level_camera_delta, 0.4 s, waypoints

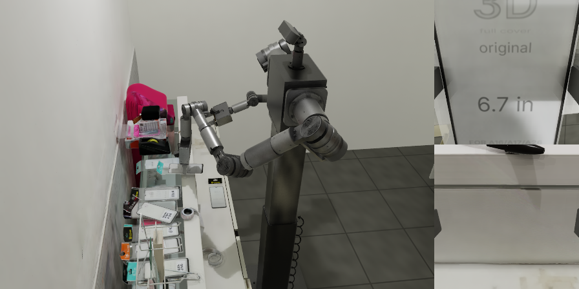R -76 1196 1975, -92 37 -11, -12 -1 99, 80. L -146 1168 1526, -5 100 0, 2 0 100, 74. Camera 1407, 0 56 83, 100 0 0

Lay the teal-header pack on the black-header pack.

R502503499500500500500 L499475501500501500494
